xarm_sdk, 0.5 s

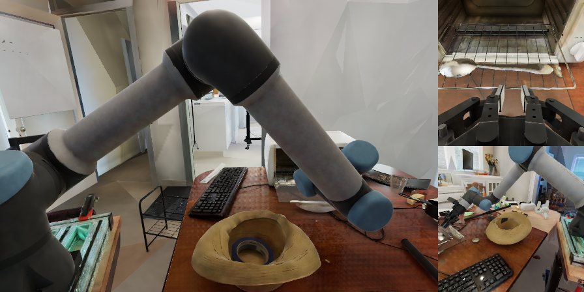R 803 226 86, 30 70 -64, 92 -39 0, 25. Camera 269 -379 455, 23 93 -28, 97 -25 -5
arm.set_servo_cartesian([803.1, 226.4, 86.3, 179.8, -50.0, 67.1])
arm.set_gripper_position(253)

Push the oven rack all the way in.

arm.set_servo_cartesian([816.1, 259.9, 81.4, 180.0, -50.0, 67.2])
arm.set_gripper_position(250)
